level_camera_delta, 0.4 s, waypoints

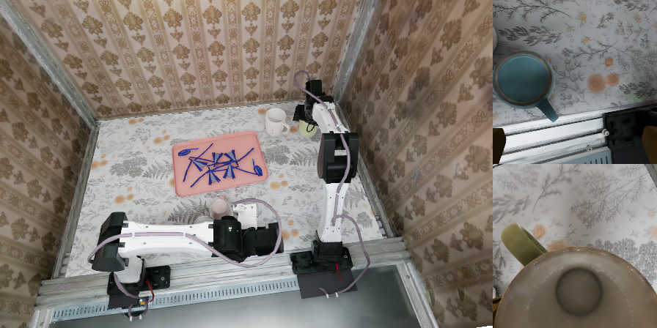R 249 855 760, 13 86 50, 96 2 -28, 81. L 18 790 260, 26 84 48, 95 -30 2, 93. Camera 961, -2 84 54, 100 2 0

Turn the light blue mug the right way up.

R503520503501501498459 L470526494502497528500
